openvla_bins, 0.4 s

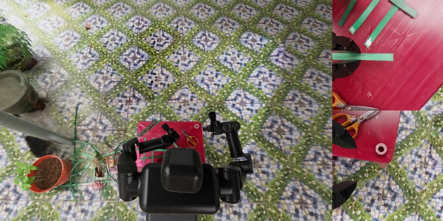R 363 158 1313, -4 15 99, 99 -14 6, 67. L 56 272 1347, 0 40 92, 79 -57 25, 13. Camera 1399, 0 -41 -91

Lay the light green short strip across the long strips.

128 128 128 128 128 128 184 105 136 124 126 143 165 0
